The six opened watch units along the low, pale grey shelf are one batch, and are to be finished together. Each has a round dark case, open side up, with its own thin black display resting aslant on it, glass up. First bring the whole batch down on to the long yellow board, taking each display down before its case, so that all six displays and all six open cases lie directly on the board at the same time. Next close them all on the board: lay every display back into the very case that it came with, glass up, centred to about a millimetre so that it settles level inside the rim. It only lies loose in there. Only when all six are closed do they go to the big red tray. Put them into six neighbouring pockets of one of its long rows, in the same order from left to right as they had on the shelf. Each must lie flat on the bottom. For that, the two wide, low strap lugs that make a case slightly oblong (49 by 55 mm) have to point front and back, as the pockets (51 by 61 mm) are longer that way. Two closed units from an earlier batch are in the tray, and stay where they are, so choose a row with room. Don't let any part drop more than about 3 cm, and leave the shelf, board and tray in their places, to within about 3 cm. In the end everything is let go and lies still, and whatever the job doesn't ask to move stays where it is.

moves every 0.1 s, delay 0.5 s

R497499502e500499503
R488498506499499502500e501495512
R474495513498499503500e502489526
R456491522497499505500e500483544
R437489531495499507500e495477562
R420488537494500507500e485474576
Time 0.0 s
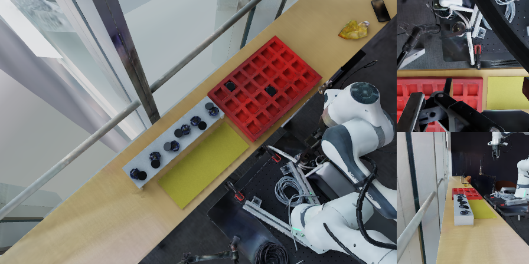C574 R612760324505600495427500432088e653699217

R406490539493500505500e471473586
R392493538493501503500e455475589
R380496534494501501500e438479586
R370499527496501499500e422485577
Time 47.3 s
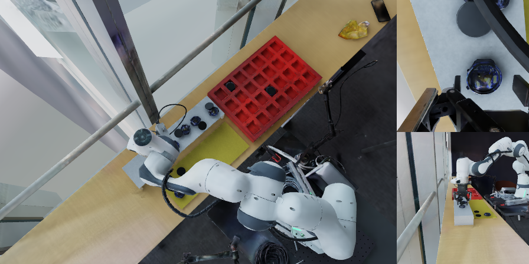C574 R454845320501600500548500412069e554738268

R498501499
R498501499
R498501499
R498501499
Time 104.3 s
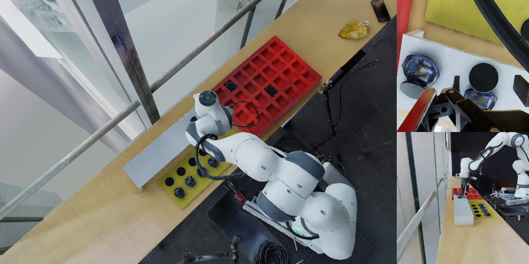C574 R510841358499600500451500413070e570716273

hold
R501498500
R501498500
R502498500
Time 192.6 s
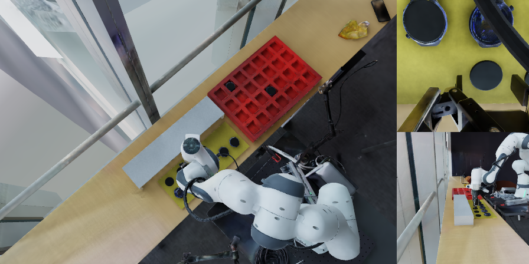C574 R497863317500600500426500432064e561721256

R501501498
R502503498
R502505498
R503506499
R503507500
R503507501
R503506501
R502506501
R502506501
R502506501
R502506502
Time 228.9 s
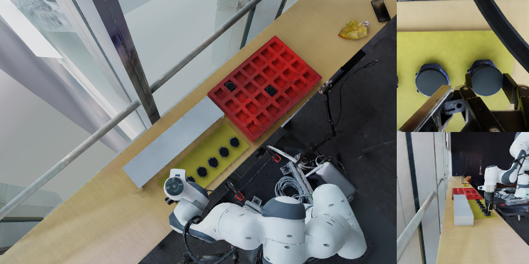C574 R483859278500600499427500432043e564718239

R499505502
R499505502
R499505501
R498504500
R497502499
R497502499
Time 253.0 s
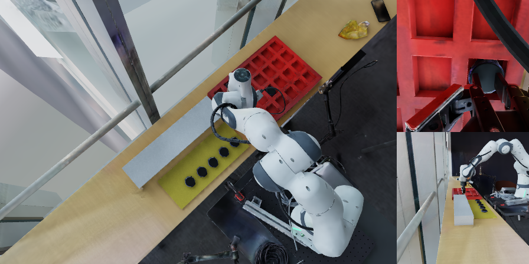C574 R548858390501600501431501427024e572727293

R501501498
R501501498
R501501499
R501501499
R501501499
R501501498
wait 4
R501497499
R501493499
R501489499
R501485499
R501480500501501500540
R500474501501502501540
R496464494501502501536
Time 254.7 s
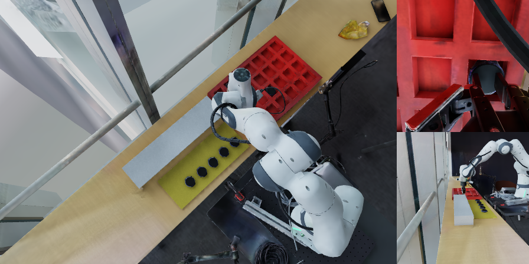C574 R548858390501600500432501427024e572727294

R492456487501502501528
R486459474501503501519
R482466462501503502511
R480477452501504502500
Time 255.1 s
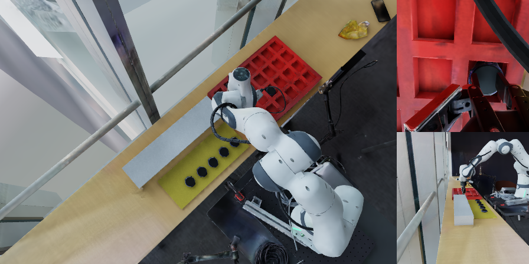C574 R548856390502600499433501426036e572726293

R481484448501504502500
R483488451502504501500
R484489453502504502500
R484488454503504502500
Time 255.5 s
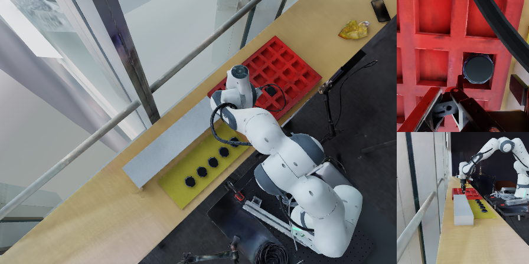C574 R544848387502600499433501426064e573722288

R484488456503505502500
R484488456503505502500
R483488455503505503500
R483489456503504503500
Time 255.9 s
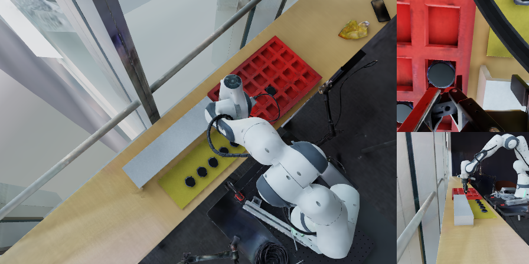C574 R536847372503600498432500426064e572717281

R483490456502504503500
R483492456502504503500
R484493458502504503500
R483495458503504503500
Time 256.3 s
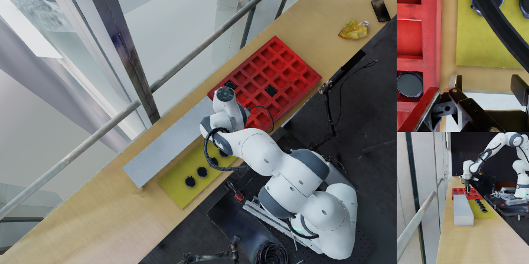C574 R530847359503600498431501428064e572713274

R482496457503504503500
R482497457502504503500
R481499457502504503500
R481500457502505503500
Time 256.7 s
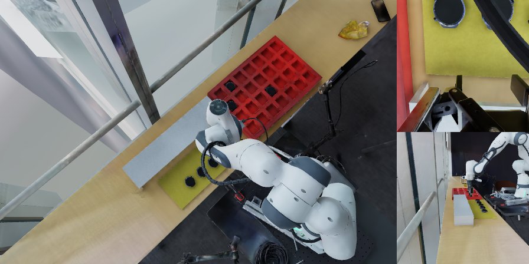C574 R523847346503600498430501428064e572711267

R481500458502505503500
R480501458502505503500
R479501458502504504500
R479502460502504504500
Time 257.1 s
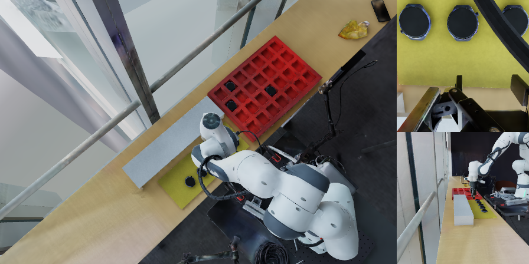C574 R517849333503600498429501429064e571710261

R479503460502504504500
R479504460501505503500
R479505461501505503500
R479507464502505503500
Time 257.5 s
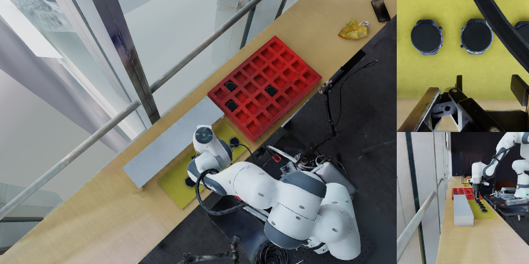C574 R511852320504600499428502430064e571710256

R480507468502505504500
R481507474502504504500
R483506479502504504500
R484504485502504503500
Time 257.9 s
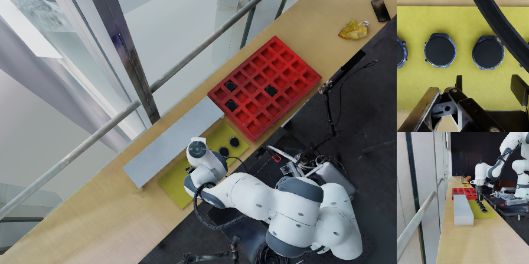C574 R505854307504600498428501431064e570711251

R486502492502504504500
R487503494501504504500
R489504496501504504500
R490505496501504504500
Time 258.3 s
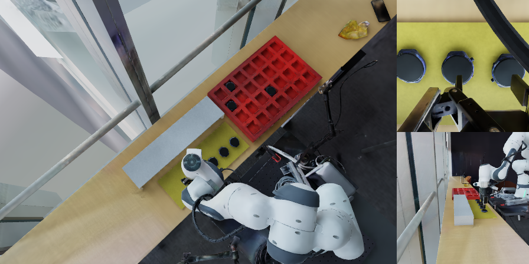C574 R501857297503600499428502431064e569712248

R489505496501504504500
R489505496501504503500
R489505496502504503500
R489504498502504504500
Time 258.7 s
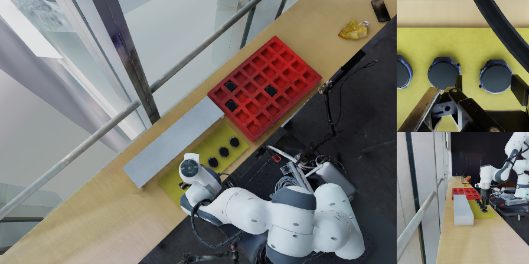C574 R499858294504600499428502431064e568713246

R491502499501504504500
R492500500501504504500
R492498501501504504500
R492497502501504504500
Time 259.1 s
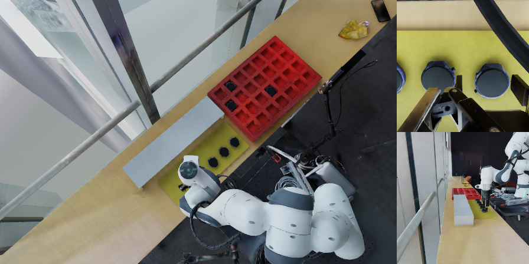C574 R498860292504600499427502431064e566714245

R492497502501504504500
R494497501501503503500
R497498500
R499499499
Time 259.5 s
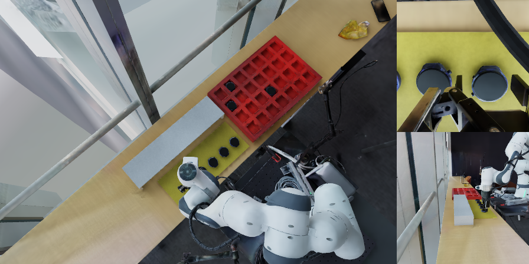C574 R498862292504600499427502431064e566715245

hold
hold
hold
hold
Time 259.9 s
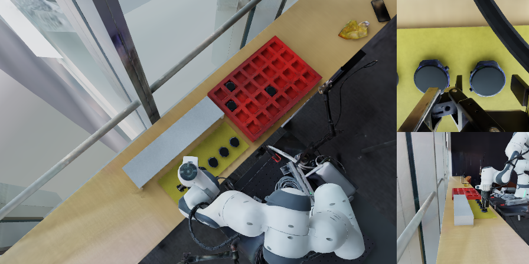C574 R496861292501600500425500434064e566715245

hold
hold
hold
hold
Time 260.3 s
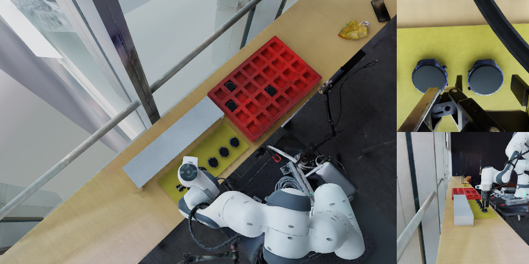C574 R496861292500600500425500434064e566715245

Re501499500
R500499501e501499500
Re501499500
Re501499500
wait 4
R499501501500497500500
R497502501500495500500
R497503501500495500500
R497504501500495500500
R498505501500496500500
R498506500500497500500
R498506500500497500500
R498506501
R499506501
R499506501
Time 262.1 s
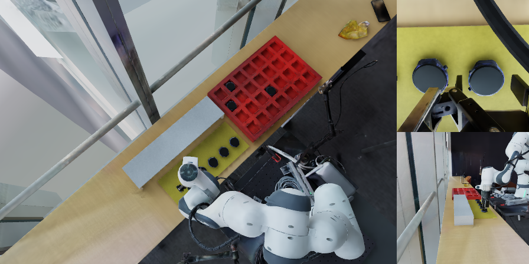C574 R496861292500600500426500432064e566715245

R499506501
R499505502
R499504502500499500460
R498502502500499500460
R497500501500500500460
R497500500500500500460
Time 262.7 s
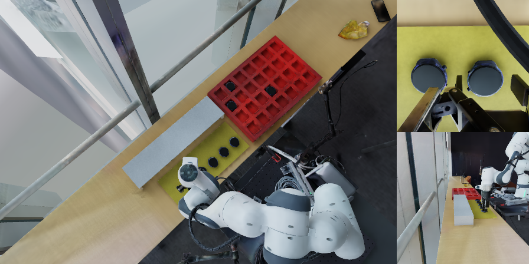C574 R495861292500600500427500431064e565716245

R498500499499500500460
R499500499499500500460
R500499499499500500460
hold
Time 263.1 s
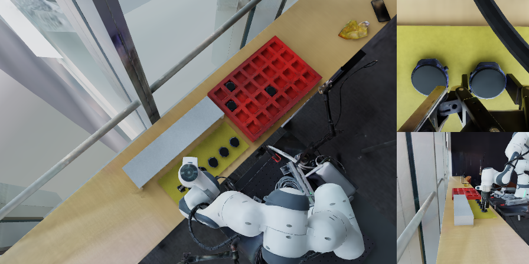C574 R496863292500600500428501431048e565716245

hold
hold
hold
R502488502
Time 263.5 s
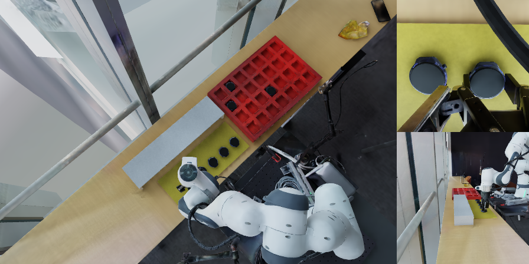C574 R495863292500600500428500430048e565716246

R504476506
R512471517
R520468526
R528471533
R534476536
R536480535
R537483535
R536483534
R535484533500498498490
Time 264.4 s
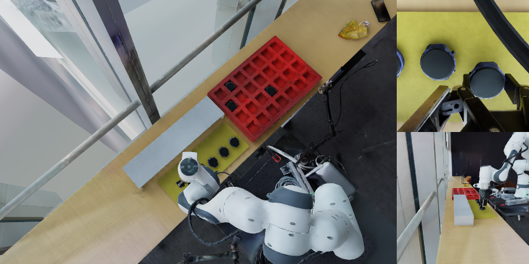C574 R496857300499600500428499431048e567714248

R535483533
R534483534
R534483533
R534484533
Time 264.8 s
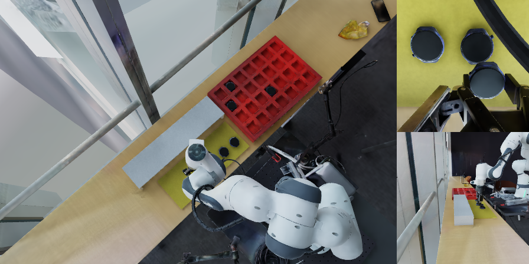C574 R504853313499600500428499431048e570711253

R534484533
R533484532499498499490
R532484533
R531484534
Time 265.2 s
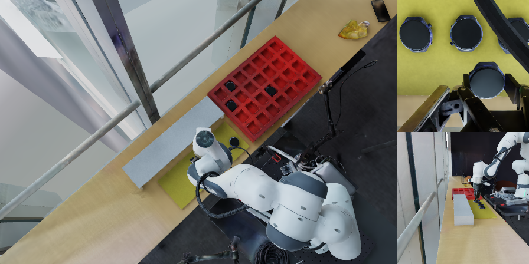C574 R511850325499600501428500431048e572709258

R529484534
R528485535
R528486536500498499490
R528487536
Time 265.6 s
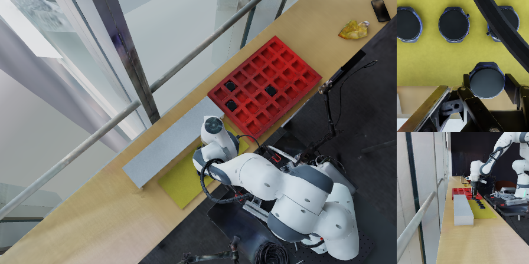C574 R519847337499600500428500430048e574708263

R528489537
R528491538
R527493538
R527496540500498498490
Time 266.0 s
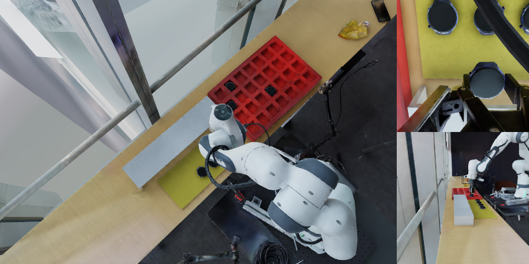C574 R527845348499600500429499430048e576708268

R527499541500498497490
R526502541500498497490
R525505541500499497490
R524507542
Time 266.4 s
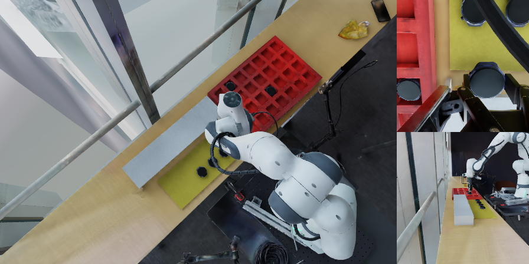C574 R535842360498600500429498429048e578708273

R522508541
R521510541500499499490
R520511542
R520512541
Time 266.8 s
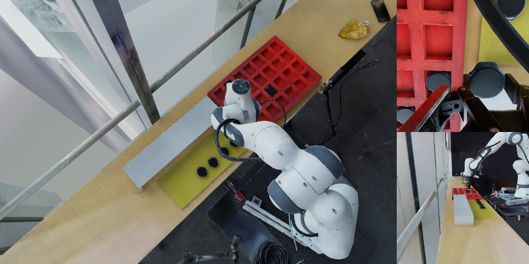C574 R544841372499600500430499428048e579710279

R519514539
R516515535
R513515530
R509514525
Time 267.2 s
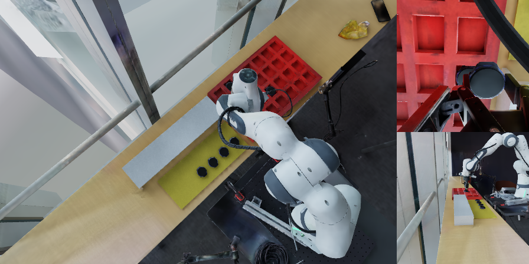C574 R551843384499600500431499428048e578715286

R506512521
R502508514
R501508509
R500508506
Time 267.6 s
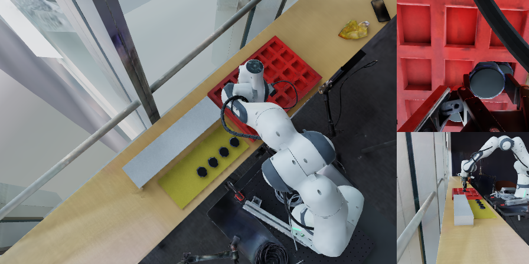C574 R558846395499600500431499428048e578720293

R500509505
R500510505
R501510505
R501510505
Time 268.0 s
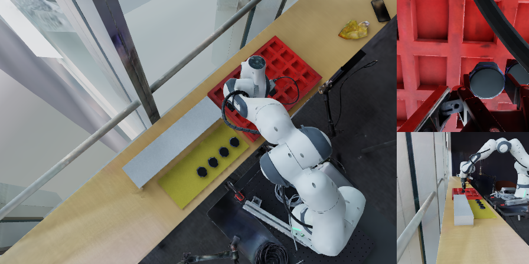C574 R560849400499600500431500428048e578724297

R501509505
R500506504
R500503503
R499501503
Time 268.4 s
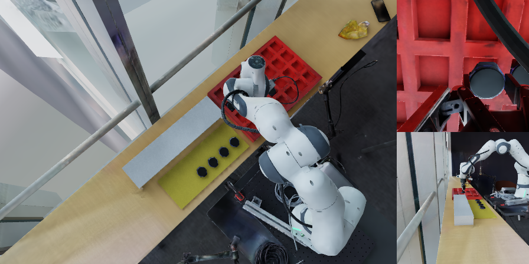C574 R560852401499600499431499428048e578726299

R499500502
R499500502
R499500502
hold
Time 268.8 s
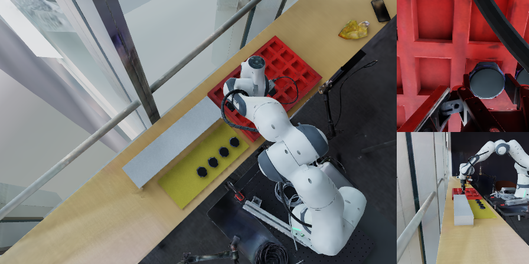C574 R561854401500600499431499428048e578728300

hold
hold
hold
hold
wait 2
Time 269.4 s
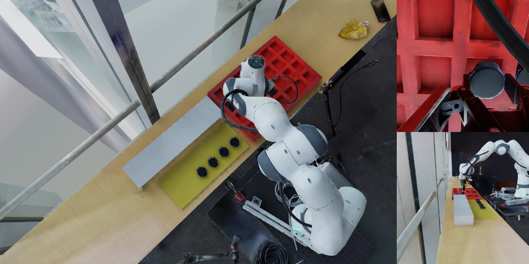C574 R561854402500600499431499427048e577728300

R500501500
R500502500
R500504500
R500505500
R500505500
R499505501
R498505500
R498505500
R498504500
R498504500
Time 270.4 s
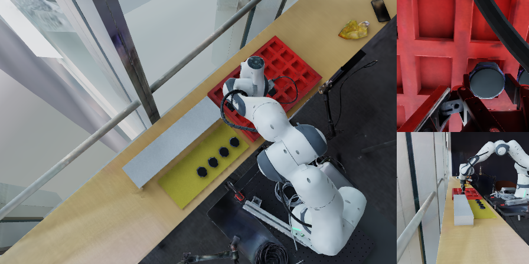C574 R561855402500600499431500427048e577729300

R498503500
R498503499
R498502499
R498502499
